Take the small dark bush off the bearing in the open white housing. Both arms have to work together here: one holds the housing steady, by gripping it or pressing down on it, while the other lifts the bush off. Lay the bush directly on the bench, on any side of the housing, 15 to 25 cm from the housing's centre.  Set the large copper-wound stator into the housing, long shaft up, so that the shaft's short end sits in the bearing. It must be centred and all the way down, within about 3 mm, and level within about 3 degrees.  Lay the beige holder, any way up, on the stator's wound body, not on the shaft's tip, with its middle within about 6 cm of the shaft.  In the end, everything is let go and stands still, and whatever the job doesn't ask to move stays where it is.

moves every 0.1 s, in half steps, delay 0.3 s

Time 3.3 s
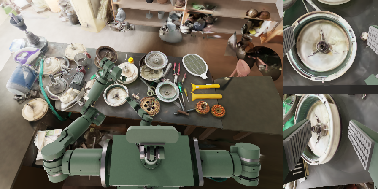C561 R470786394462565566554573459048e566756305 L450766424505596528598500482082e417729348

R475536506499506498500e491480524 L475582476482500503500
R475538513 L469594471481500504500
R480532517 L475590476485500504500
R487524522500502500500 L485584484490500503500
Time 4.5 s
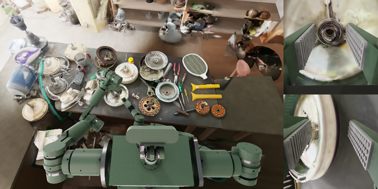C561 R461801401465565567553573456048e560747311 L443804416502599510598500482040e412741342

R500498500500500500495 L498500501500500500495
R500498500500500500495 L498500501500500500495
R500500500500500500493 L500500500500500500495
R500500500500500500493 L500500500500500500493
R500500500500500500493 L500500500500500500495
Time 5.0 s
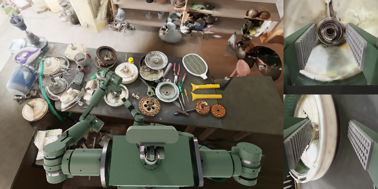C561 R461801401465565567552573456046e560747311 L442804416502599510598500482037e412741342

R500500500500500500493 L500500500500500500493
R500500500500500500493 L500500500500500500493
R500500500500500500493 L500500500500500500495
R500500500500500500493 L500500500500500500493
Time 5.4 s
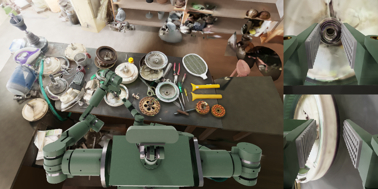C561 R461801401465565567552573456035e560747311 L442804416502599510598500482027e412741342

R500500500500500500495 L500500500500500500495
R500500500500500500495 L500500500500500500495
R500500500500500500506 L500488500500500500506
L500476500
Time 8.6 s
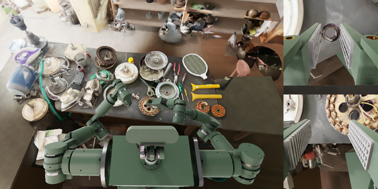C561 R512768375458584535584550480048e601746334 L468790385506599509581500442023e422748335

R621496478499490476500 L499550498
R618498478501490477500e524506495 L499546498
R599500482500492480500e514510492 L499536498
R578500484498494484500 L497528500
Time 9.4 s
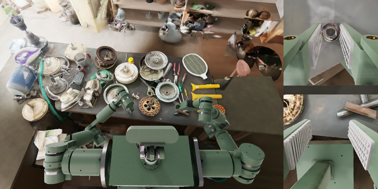C561 R560766365484595527598519494048e615745335 L470808382507599508578500438023e418756329

Re490504497
Re490504497
hold
hold
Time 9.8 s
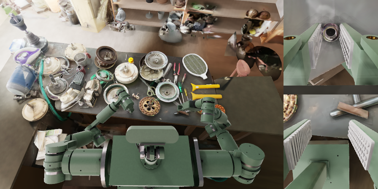C561 R563766364485595528598517494048e616745335 L470809382507599508578500438023e418756328

hold
hold
hold
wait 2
L500500500500500500540
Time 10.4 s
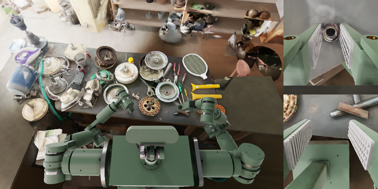C561 R563766364485595527598517494048e615745334 L470809382507599508578500438023e418756328

L500500500500500500540
L500486500502502499540
L502472499502504499534
L504444499502508499521
L507420502503510498512
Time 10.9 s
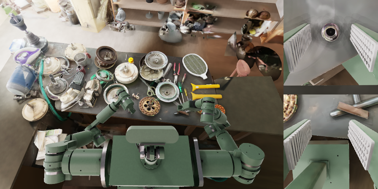C561 R563766364485595527598517494048e615745334 L470808382507599508578500438058e418756329

L516398505505514494500
L525380507505520494500
L552392514507528492500
L581408519507536490500
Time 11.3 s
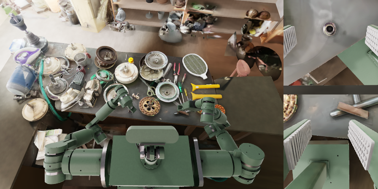C561 R563766364485595527598517494048e615745334 L471794382509599509574500432084e420751333

L603446521507538490500
L618480525507538490500
L603496521506534491500
L587500517504528492500
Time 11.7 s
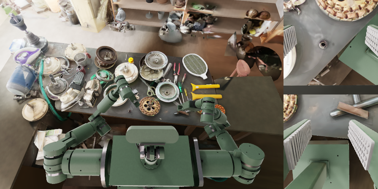C561 R563766364485595527598517494048e615745334 L485774385518598511555499417084e428739340

L560502510502518496500
L535500507502512499500
L517500503502506499500e496486508
Le490494507
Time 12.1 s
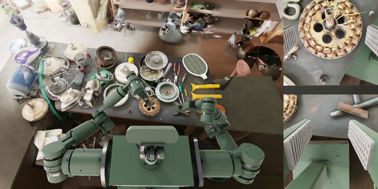C561 R563766364485595527598517494048e615745334 L507772390527596509534500406084e434730343

hold
hold
hold
hold
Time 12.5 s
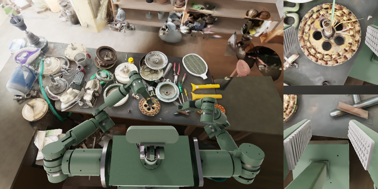C561 R563766364485595527598517494048e615745334 L510772390528596509530500405084e435728344

hold
L498510504496506501462
L499520508494514502462
L501538512494520502471
L504554512491522502491
L509554506494512502507
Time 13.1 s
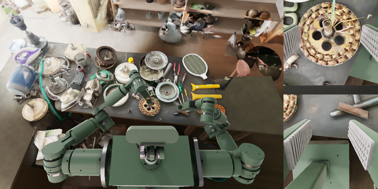C561 R563766364485595527598517494048e615745334 L510774391528596506526498404065e435726344

L513552500e500502500
L510542497e496506501
L504532499
L504516499
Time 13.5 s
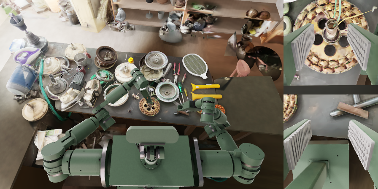C561 R563766364485595527598517494048e615745334 L512785392527596499515494401044e436724345

hold
hold
hold
L500500500500500500460
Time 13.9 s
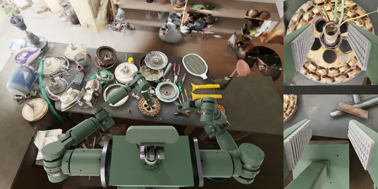C561 R563766364485595527598517494048e615745334 L513791392527596498515494401044e435725345

L500500500500500500460
L500500500500500500468
L500500500500500500487
L500500500500500500487
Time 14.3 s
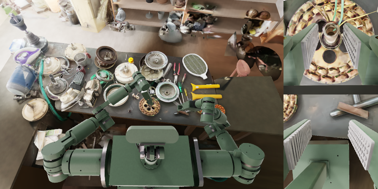C561 R563766364485595527598517494048e615745334 L513791392527596498515494401023e435725345

L500500500500500500487
L500488500
L500474500
L488450507505496494490
L474432512508490487490
L451430521510482483490
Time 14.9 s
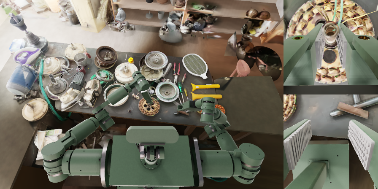C561 R563766364485595527598517494048e615745334 L512789392526596498515494401014e434725345

L436426525510476480490
L411452534508468487490
L397474539505464494490
L388490541503460498490
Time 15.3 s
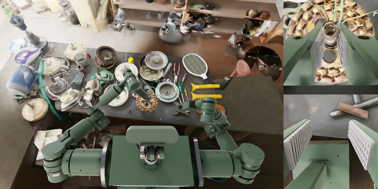C561 R563766364485595527598517494048e615745334 L505775395536593507525498403014e425730346

L388498541502458499490
L387502542500458500490
L387500542500458500490
L388498541500460500490
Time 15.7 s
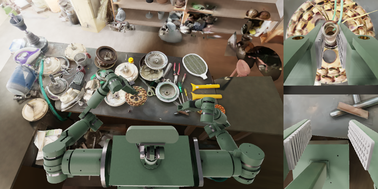C561 R563766364485595527598517494048e615745334 L481769403536591521552499414014e411738344

L388498541502460499490
L406506535502466499490
L425514526500472500490
L458530514500484500490
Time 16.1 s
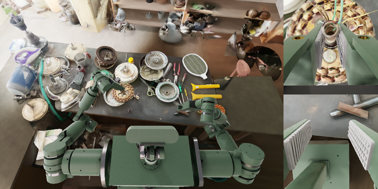C561 R563766364485595527598517494048e615745334 L456769412528591531576499435014e401742342

L485544506
L496540501
L498530501
L500514503
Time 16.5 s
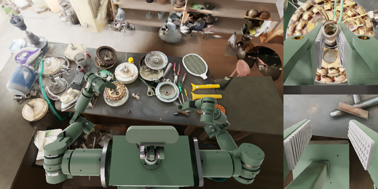C561 R563766364485595527598517494048e615745334 L443775417522591536586499449014e396746339

hold
hold
hold
L499504498
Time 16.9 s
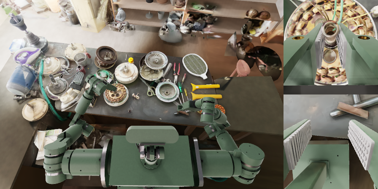C561 R563766364485595527598517494048e615745334 L443780417522591535586499449014e395749336

L499512496
L500520497
L500524500
L500520500
L500514500
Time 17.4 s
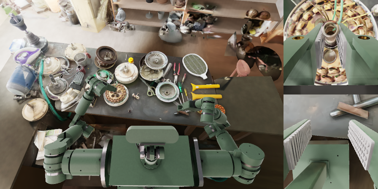C561 R563766364485595527598517494048e615745334 L443782416522591536586499449014e394750335

L500512500
L500514500
L500514500
L500512500
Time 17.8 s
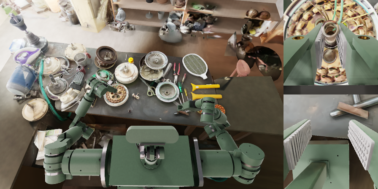C561 R563766364485595527598517494048e615745334 L443786416522591536586499449014e394752333

L500506500
hold
hold
hold
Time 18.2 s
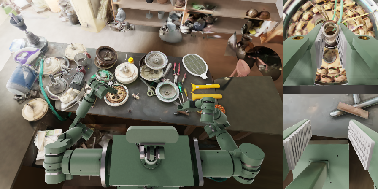C561 R563766364485595527598517494048e615745334 L443788416522591536586499449014e394753332

L500500500500498500540
L500500500500498500540
L500486500500500500540
L499474498500500500540
L500444500500500500532
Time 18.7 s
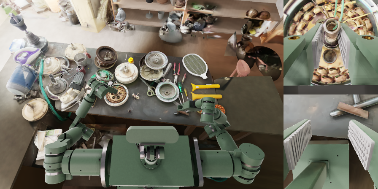C561 R563766364485595527598517494048e615745334 L443788417522591536586499449029e394752333

L503420500500502500522
L523424501502522503509
L540438497503540508500
L551464495504552512500
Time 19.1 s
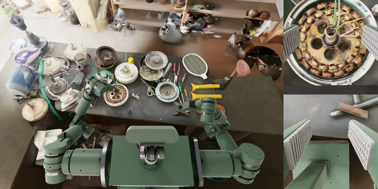C561 R563766364485595527598517494048e615745334 L443779416522591536586499449080e395748336

L560486493504560512500
L563496491504564512500
L566500491505568514500
L566504491505568514500
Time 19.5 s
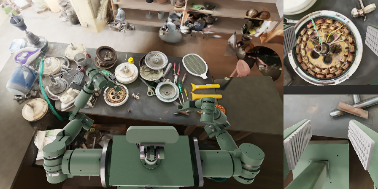C561 R563766364485595527598517494048e615745334 L452769415527592529563506423084e397738344

L566502491505568514500
L564510492504568515500
L564516492505566514500
L557538493504558512500
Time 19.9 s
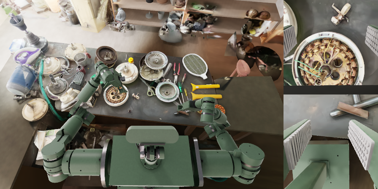C561 R563766364485595527598517494048e615745334 L467769413531594517513513402084e401728350

L550558493503550510500
L525572494502526506500e534518489
L505582496e513544483
L500564497
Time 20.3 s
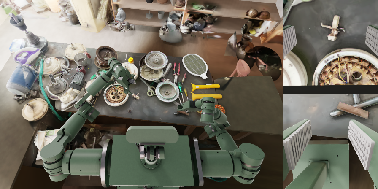C561 R563766364485595527598517494048e615745334 L481776412527596506464516408084e411719353

L498540497
L499520498
L499506498
hold
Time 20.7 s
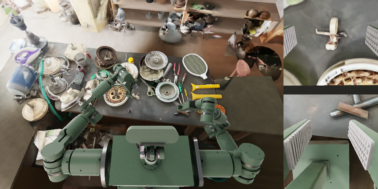C561 R563766364485595527598517494048e615745334 L483790411526597505457516411084e415724351

hold
L503514500500500500460
L508530501500498500460
L510544500498498501463
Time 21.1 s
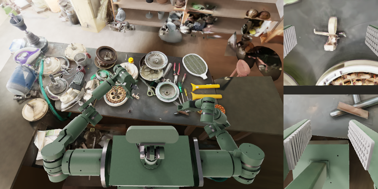C561 R563766364485595527598517494048e615745334 L483792411526597505457515411084e415725351

L513552500498498501483
L512542499
L509532498500500500505
L503516500
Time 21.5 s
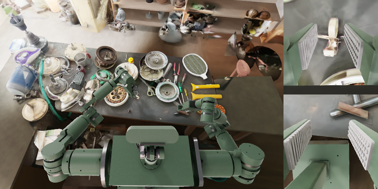C561 R563766364485595527598517494048e615745334 L485799412525597505458515410034e416727350

L499504498
hold
hold
L500500500500500500465
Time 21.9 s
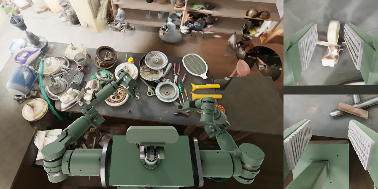C561 R563766364485595527598517494048e615745334 L486804412526597505459515410036e418728349

L500500500500500500465
L500502500500500500476
L500500500500498500490
L500500500500500500490
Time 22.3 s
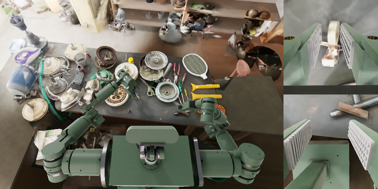C561 R563766364485595527598517494048e615745334 L486804412526597505459515410018e418728349

L500500500500500500490
L500486500
L500472500
L500442500
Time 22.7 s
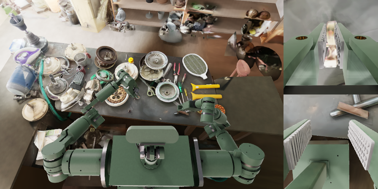C561 R563766364485595527598517494048e615745334 L486804412526597505459516410011e418728349

L500418500
L497396502
L491378502500500500490
L461388491497504502490
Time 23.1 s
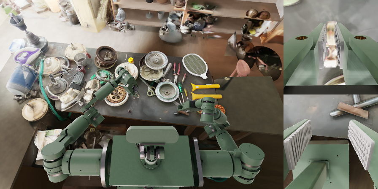C561 R563766364485595527598517494048e615745334 L486795411525597505459515410011e417725350

L433404483494506505490
L405442476492506506490e462494506
L386474470489508506490e452518498
L390496469489508506490
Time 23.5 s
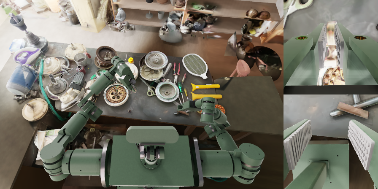C561 R563766364485595527598517494048e615745334 L479771409524597501457512411011e415715354

L397504472491506504490
L429536481492504503490
L461564491
L482578493
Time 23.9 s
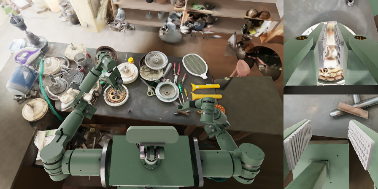C561 R563766364485595527598517494048e615745334 L456766402519598492451503413011e405717354

L495586496
L499578498e504542482
L499568498e506536485
L500546497
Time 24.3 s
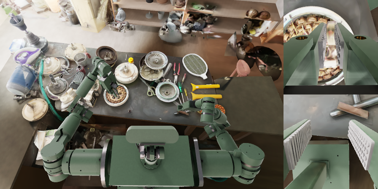C561 R563766364485595527598517494048e615745334 L448780401518598490450501413011e398725351

L500526497
L500510500
hold
hold
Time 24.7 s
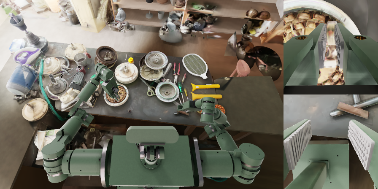C561 R563766364485595527598517494048e615745334 L448792400518598490450500413011e398732348

hold
L500500500500502500517
L500500500500502500517
L500488500500500500516
L500474500500500500505
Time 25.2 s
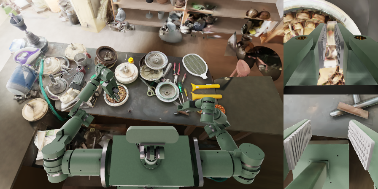C561 R563766364485595527598517494048e615745334 L448793400518598490450500414011e398732348

L500448500
L501426502
L487414512
L471408519
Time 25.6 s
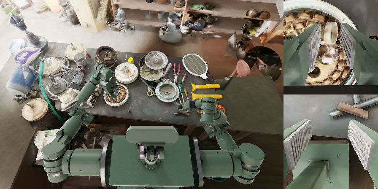C561 R563766364485595527598517494048e615745334 L448789400518598490449500414026e398730349

L457426527
L448446534
L461464524
L476478515
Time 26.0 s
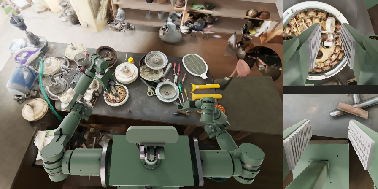C561 R563766364485595527598517494048e615745334 L443771403518598489449500414026e398720353

L489490508e508492501
Le511502502
hold
hold
